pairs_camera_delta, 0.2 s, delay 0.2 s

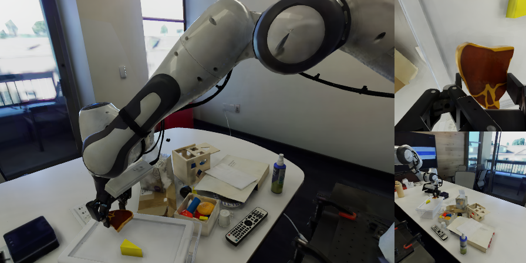R -245 257 648, 1 93 36, -49 32 -81, 57. Camera 629, -3 -93 -37

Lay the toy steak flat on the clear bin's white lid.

position x=-19 y=+23 z=+2 rotation rx=-1.9 ry=+2.7 rz=+1.0 grip=-15
